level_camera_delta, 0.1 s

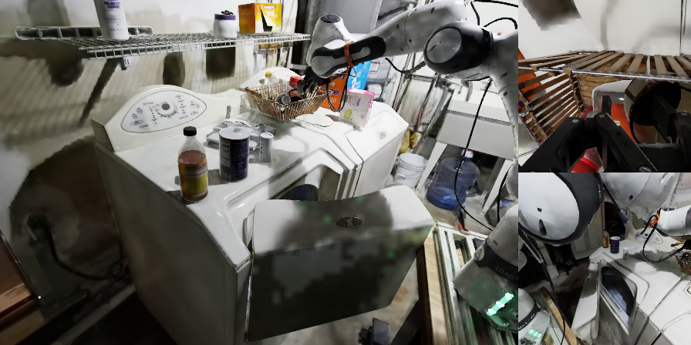R 232 308 1198, -1 86 50, -81 29 -52, 42. Camera 427, 3 52 85, 100 -7 0

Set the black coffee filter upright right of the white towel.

R494508517503500501501
